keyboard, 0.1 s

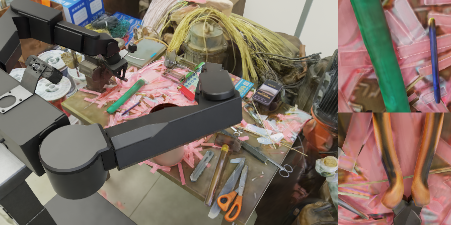R 150 830 811, 1 100 1, -97 0 23, 58. L -200 781 933, 16 98 10, 62 -2 -78, 24. Camera 930, 0 73 68, 100 0 0

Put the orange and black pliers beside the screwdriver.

R> a1 f1 w3 L> a1 r2 w1
